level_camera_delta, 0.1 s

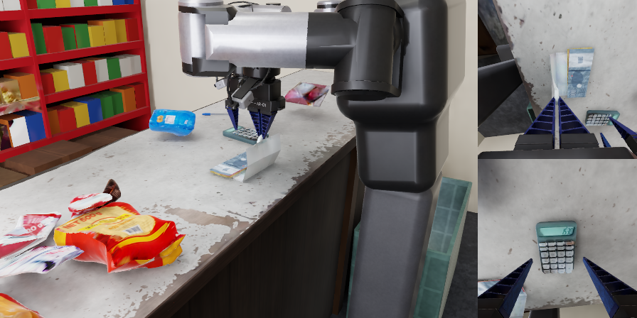R 28 422 1305, 0 100 0, 65 0 76, 103. L 61 366 1035, 0 100 1, -79 0 61, 8. Camera 470, 0 39 92, 100 -1 0

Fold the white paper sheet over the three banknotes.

R500500500500500500501 L486501511500499500492
